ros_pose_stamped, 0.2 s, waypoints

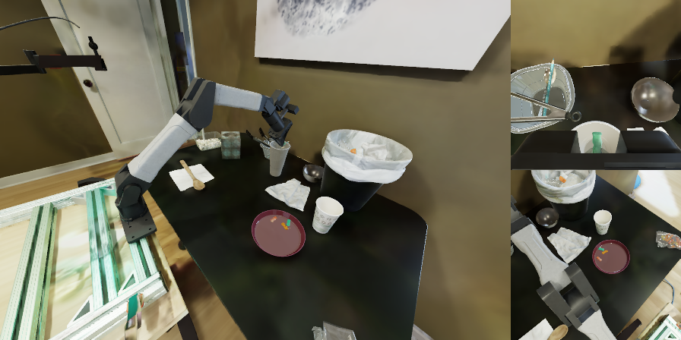R 620 -21 175, 71 -3 -70, -3 -100 0, 8. Camera 34 -481 514, 57 60 -56, 76 -65 6
pose: {position: {x: 0.6201, y: -0.0208, z: 0.1748}, orientation: {x: 0.922, y: -0.014, z: 0.386, w: 0.008}}
gripper: {position: 0.0084}

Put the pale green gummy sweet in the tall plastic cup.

pose: {position: {x: 0.6205, y: -0.0220, z: 0.1775}, orientation: {x: 0.921, y: -0.016, z: 0.388, w: 0.009}}
gripper: {position: 0.0037}
